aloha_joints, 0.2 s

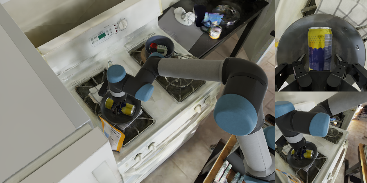R joints -159 -57 86 -119 -90 -9, 582 367 82, 0 0 -100, 49 -87 0, 72. Camera 110 647 1140, 39 -33 -86, -64 -77 0
[-2.775, -0.991, 1.501, -2.079, -1.573, -0.151, 0.84]

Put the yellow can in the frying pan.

[-2.776, -0.991, 1.501, -2.079, -1.573, -0.151, 0.87]
